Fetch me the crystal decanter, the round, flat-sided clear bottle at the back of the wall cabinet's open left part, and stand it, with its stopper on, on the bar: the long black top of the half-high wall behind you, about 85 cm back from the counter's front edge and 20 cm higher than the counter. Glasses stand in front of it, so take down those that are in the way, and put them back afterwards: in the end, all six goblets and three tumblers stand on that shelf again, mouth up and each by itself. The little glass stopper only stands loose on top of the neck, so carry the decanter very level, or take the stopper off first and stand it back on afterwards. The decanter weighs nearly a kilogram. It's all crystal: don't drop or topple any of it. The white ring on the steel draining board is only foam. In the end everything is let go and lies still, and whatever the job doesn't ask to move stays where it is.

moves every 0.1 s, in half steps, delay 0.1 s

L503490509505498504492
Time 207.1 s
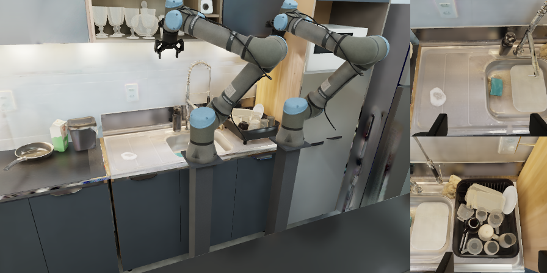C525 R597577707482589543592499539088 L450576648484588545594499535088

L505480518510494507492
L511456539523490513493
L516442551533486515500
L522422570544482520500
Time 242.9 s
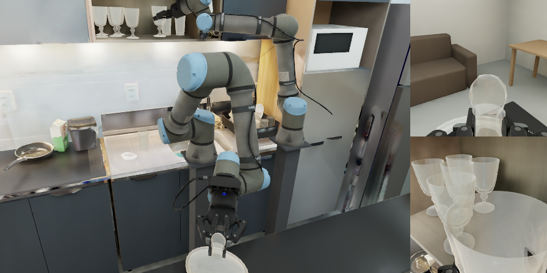C525 R431528688417534544547501588064 L508641381485526404401500515030

R432510544
R455518530
R482524511
R492520504
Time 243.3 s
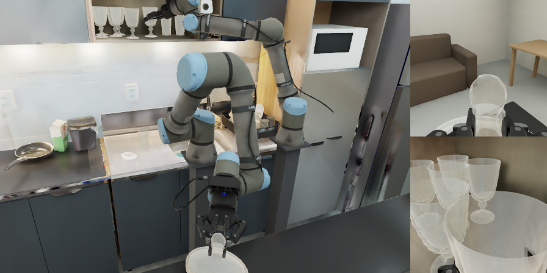C525 R419530696417535544547501588064 L508641381485526404401500515030

R498514499
R499504497
hold
hold
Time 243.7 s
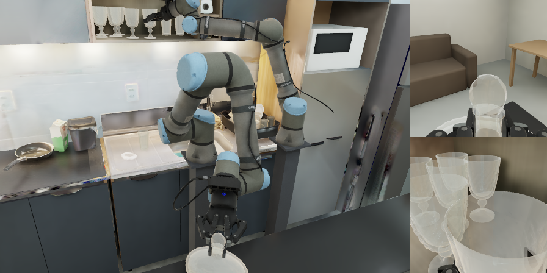C525 R418532696417534544547501588064 L508641381485526404401500515030

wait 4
R500502500501500498524 L500500500500500500540
R500502500501500498524 L500498500498500499540
R500500500501500498524 L500498500500500500540
R498498499499500502518 L500498500500500500540
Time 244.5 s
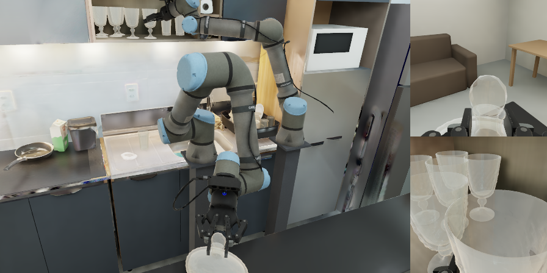C525 R418532696417535544547500588077 L508641381486525404401500515045

R513498492499500502505 L503502518502500501536
R528500484 L505502537500500500523
R558502468 L502498568500502500510
R575496461 L497496585
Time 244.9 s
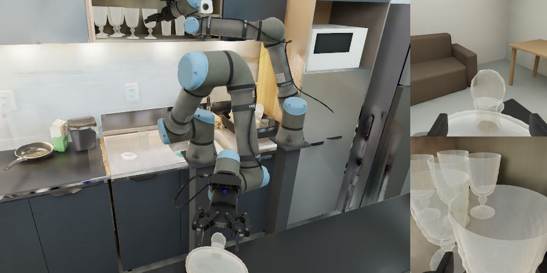C525 R421533694417535544547501588088 L509641385485526405401500515087

R605496445 L462484580500508500500
R622494437 L432476565500512500500
R643494438502508501500 L385464552501518498500
R647494445502516501500 L364460554503522499500
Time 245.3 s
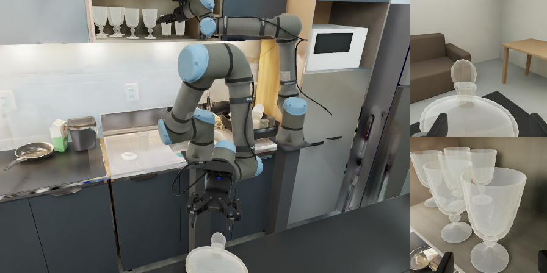C525 R440533684417535544547500588088 L501638398481526405402500520087

R650494469500532500500 L345460561503526499500
R648494488500544500500 L346464565503526499500
R649490513500556500500 L343472575503528499500
R652492524500560500500 L346474578503528499500
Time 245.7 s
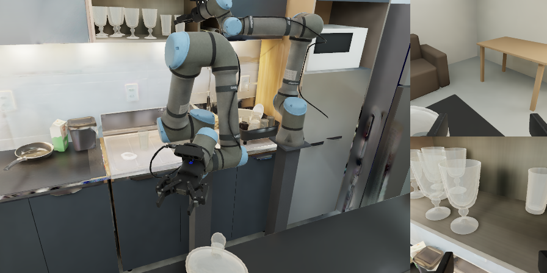C525 R467532679429535561565500576088 L475632409467528410406500535087

R654490537499556502500 L348480585503528499500
R655492540499550502500 L349484587503528499500
R655492546502540501500 L353492595503528499500
R655492548500536500500 L356494598503530499500
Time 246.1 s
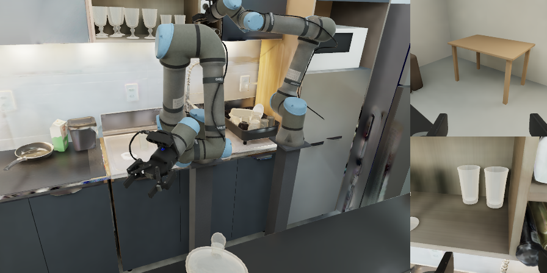C525 R495531685453535581587500550088 L447628425452530418414500550087

R654494552500528500500 L359500605501530498500
R654494552499524502500 L360502607501532498500
R652496556501516503500 L365508611500532500500
R650496557500514500500 L368508614502532501500
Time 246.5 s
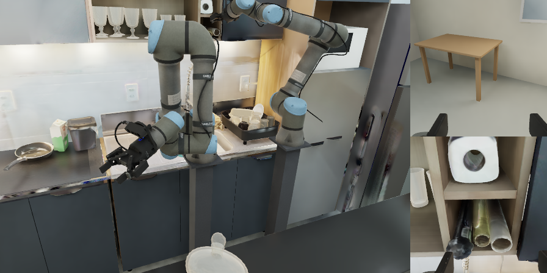C525 R522530694468534588594500534088 L422628443437531428425501566087

R632498554500508500500 L373510620502532501500
R615496546 L376512623503534499500
R580500533 L381514628501536498500
R558498522500502500500 L384516631501536498500
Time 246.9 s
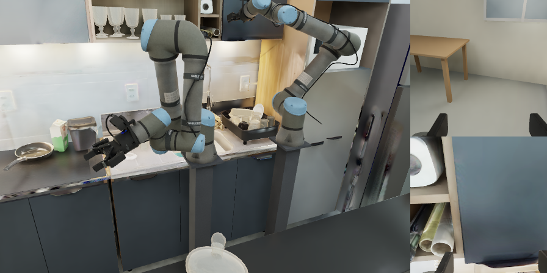C525 R545530703472534590595500530088 L399630464424532443440500580087

R526500510 L390520638501538498500
R513498504 L396520639501538498500
L404524646501540498500
L409526650500540500500
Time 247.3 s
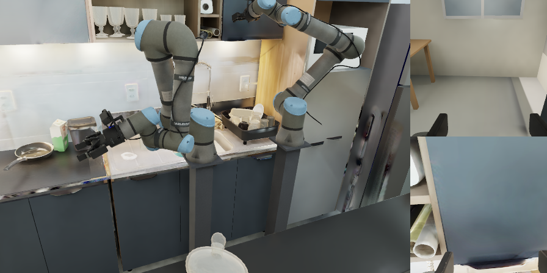C525 R550529705473534590596500529088 L380633489413533462460500592087

L421528653500542500500
L427530655500544500500
L437532661501546498500
L443534664501546498500
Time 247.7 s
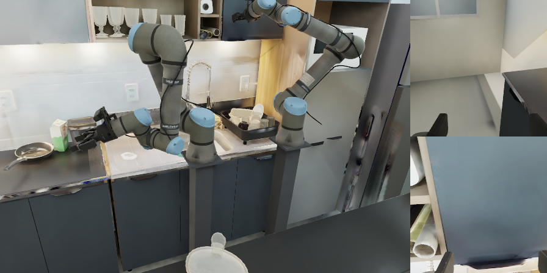C525 R550529705473534590596500529088 L366638516407533486486500599087

L457538667500546500500
L463540666500546500500
L477542669500548500500
L485542669500548500500
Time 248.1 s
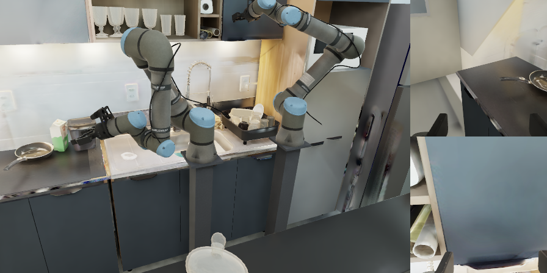C525 R550529705473534590596500529088 L358645546407534514514500599087

L498544669500548500500
L504544669500548500500
L517546669500548500500
L525548669500550500500
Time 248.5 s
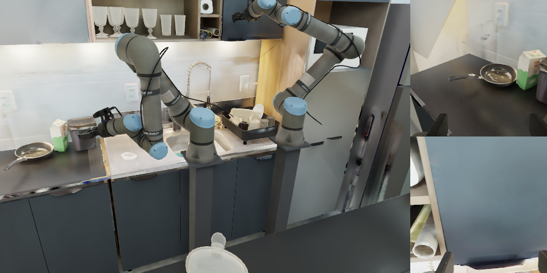C525 R550529705473534590596500529088 L357653576415534541543500590087

L539548665500550500500
L546546663500550500500
L560546657500550500500
L569546655500550500500
